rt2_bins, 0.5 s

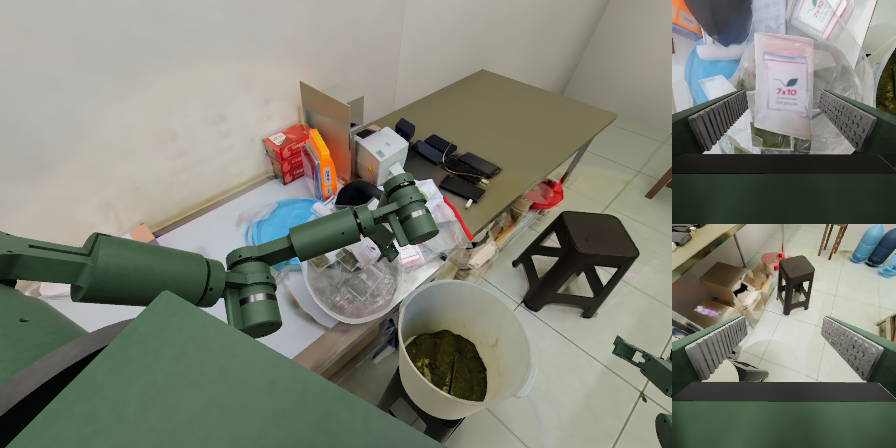R 666 -432 141, 74 -2 -67, -3 -100 0, 85. L 624 228 189, 25 25 -94, -23 -93 -30, 83. Base. Head 26 48. Camera 104 27 888, 59 34 -73, 47 -88 -3

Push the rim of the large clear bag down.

0 128 128 128 128 128 128 0 129 129 124 128 128 128 1 128 128 128 128 128
